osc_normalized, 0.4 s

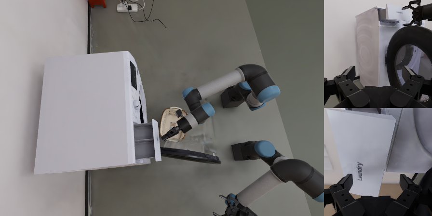R 713 149 774, 89 43 -11, -8 -9 -99, 85. L 453 515 616, 83 -56 -3, -56 -83 0, 85. Camera 728 265 1712, -3 -29 -96, -99 11 0

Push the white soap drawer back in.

[0.335, 0.001, -0.018, -0.034, 0.061, -0.008, -1.00, 0.000, 0.000, 0.000, 0.000, 0.000, 0.000, -1.00]
